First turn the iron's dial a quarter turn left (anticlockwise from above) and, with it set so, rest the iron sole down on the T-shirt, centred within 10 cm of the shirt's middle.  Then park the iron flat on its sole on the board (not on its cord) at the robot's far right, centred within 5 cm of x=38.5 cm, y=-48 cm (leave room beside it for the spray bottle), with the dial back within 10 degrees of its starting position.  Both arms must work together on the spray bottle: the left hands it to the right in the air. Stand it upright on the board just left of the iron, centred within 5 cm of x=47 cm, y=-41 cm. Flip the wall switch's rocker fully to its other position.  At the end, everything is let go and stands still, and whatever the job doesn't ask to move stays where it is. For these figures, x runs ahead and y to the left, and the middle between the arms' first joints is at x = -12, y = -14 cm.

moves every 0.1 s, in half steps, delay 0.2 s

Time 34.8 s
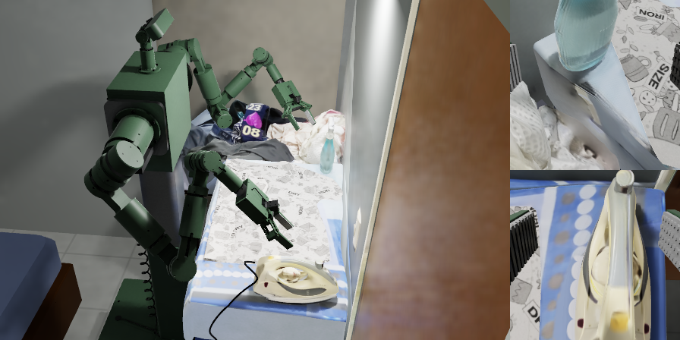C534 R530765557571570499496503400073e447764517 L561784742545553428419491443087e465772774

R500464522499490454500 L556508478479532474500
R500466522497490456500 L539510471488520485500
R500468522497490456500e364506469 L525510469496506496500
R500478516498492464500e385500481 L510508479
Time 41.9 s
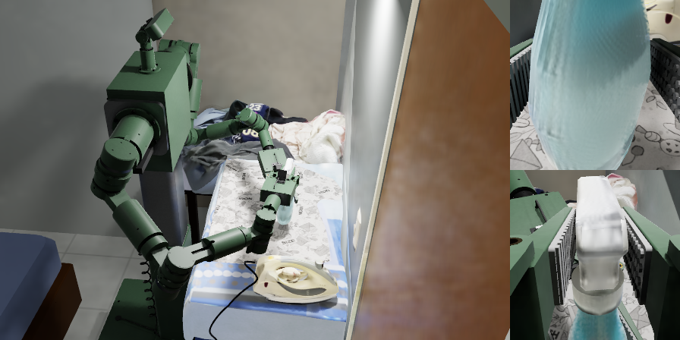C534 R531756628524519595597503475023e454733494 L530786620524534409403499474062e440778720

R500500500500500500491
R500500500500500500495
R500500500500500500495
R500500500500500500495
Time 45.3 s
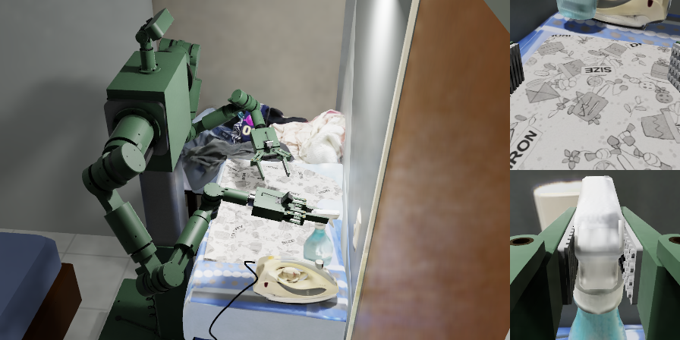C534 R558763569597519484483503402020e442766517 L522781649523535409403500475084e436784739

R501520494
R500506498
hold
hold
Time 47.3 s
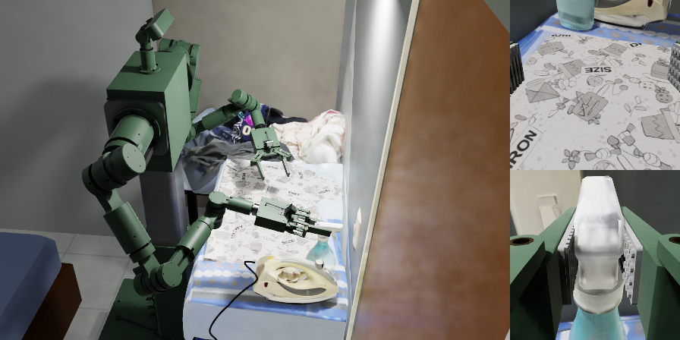C534 R559769567596519481480503402020e441768518 L522781649523535409403500475084e436784739

R500506500
R500506500
R500500500
hold
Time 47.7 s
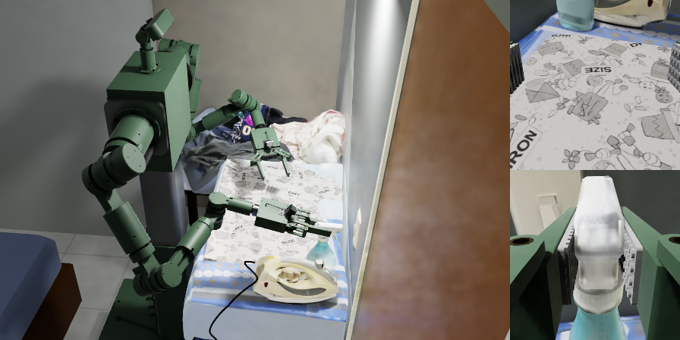C534 R559769567596519481480503402020e441768518 L522781649523535409403500475084e436784739

hold
R500498500
R500496500
hold
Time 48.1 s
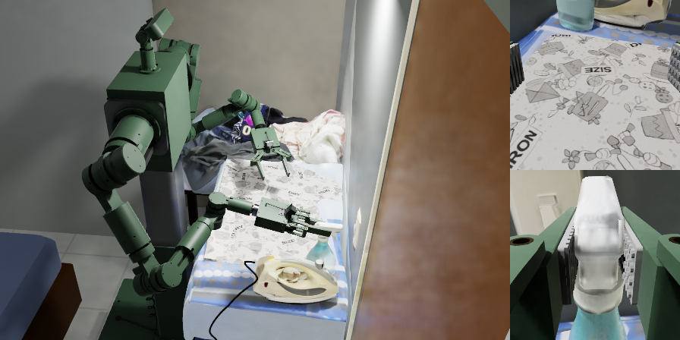C534 R559769567596519481480503402020e441768518 L522781649523535409403500475084e436784739

R502500500500500500531
R502500500500500500531
R500500500500500500524
R500500500500500500507
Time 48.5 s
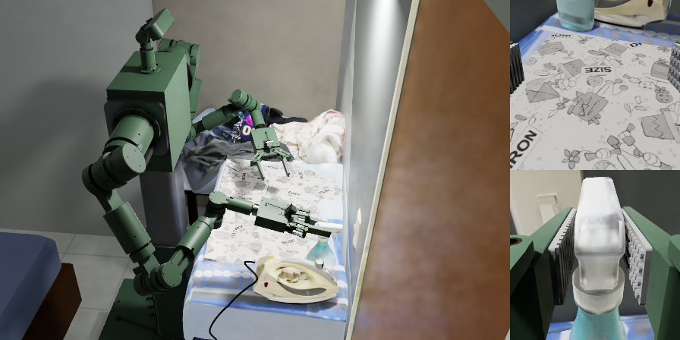C534 R559769567596519481480503402043e441768518 L522781649523535409403500475084e436784739

hold
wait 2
R496482500
R492462501
R491444513500506502496
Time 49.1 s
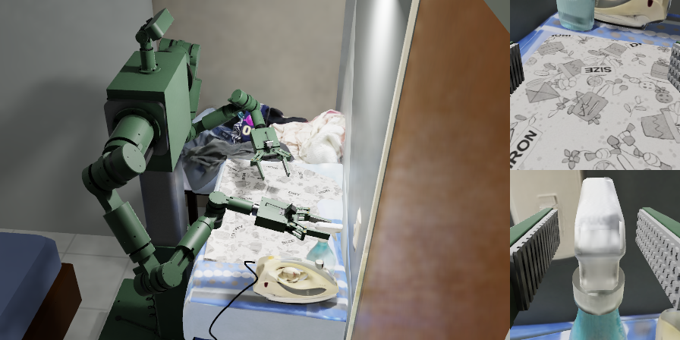C534 R558768567596519481480503402048e443768520 L522781649523535409403500475084e436784739

R493434523502512504500
R506464552505524511480
R516500573506536517483
R526520573506536517474
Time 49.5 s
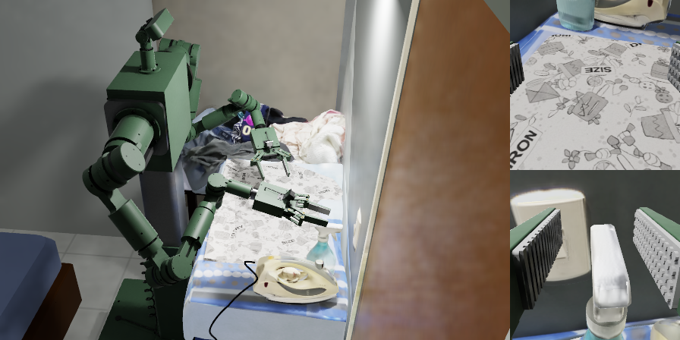C534 R558758571592525470468503405038e451766534 L522781649523535409403500475084e436784739

R533534559506536517487
R539550522506530513485
R542560495503524510500
R540554477501516508493
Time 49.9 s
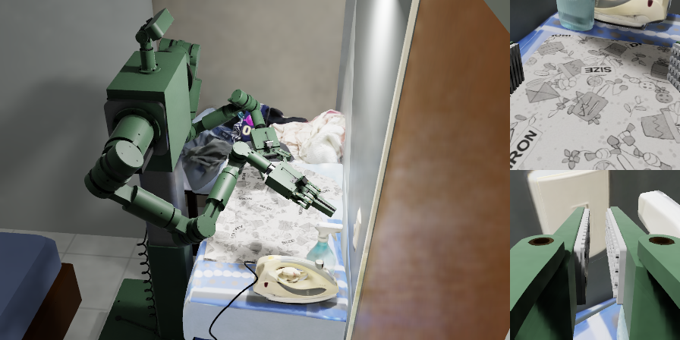C534 R565766582578537449445501417007e463760562 L522781649523535409403500475084e436784739

R537538474502508504500
R531526472
R526516477
R513506486
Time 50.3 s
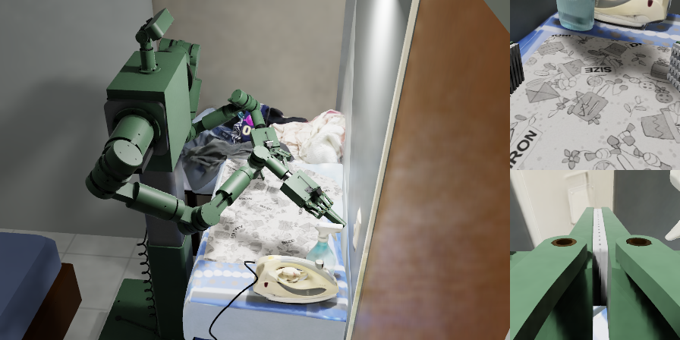C534 R572776577572540444438500421000e465756568 L522781649523535409403500475084e436784739

R502500496
hold
hold
R502500500
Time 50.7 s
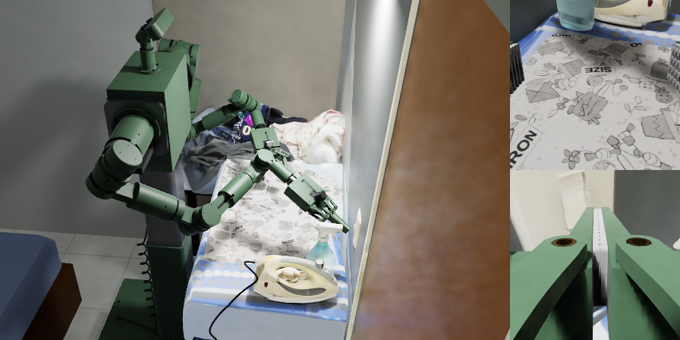C534 R574776575572540443438500422000e466756567 L522781649523535409403500475084e436784739

R504500500
R506500499
R506500499
hold
R502500500
R504500500
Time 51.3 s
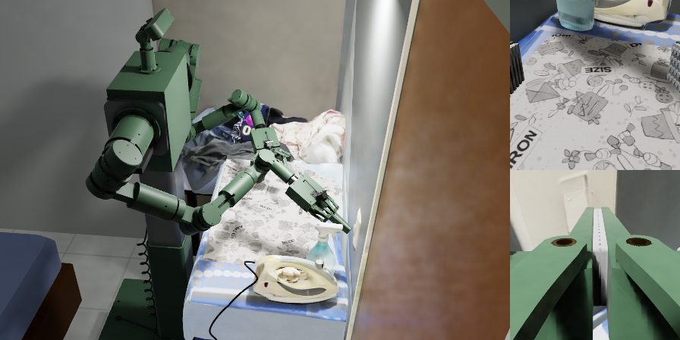C534 R575776575572540443438500422000e466755567 L522781649523535409403500475084e436784739

hold
hold
R502500500
R504500500
